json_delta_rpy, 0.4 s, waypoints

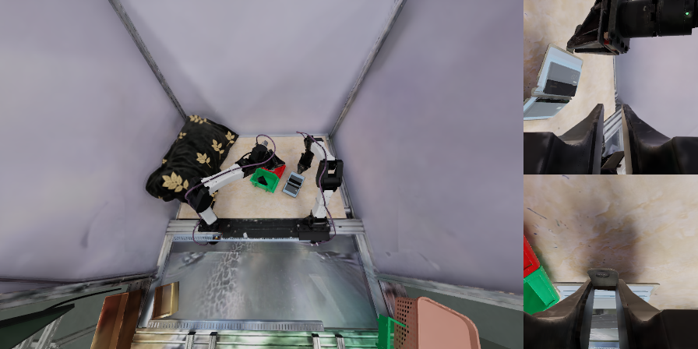R 351 -256 97, -1 14 -99, -43 -89 -12, 20. L 307 -114 258, 50 -75 -44, -4 -52 85, 16. Camera -165 -26 972, 49 3 -87, 0 -100 -4

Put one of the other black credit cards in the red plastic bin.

{"right": {"position": {"x": -2.2, "y": -8.8, "z": -44.1}, "rotation": {"roll": -2.6, "pitch": 9.7, "yaw": 2.6}, "grip": 0.18}, "left": {"position": {"x": 0.2, "y": -0.2, "z": 0.1}, "grip": 0.18}}
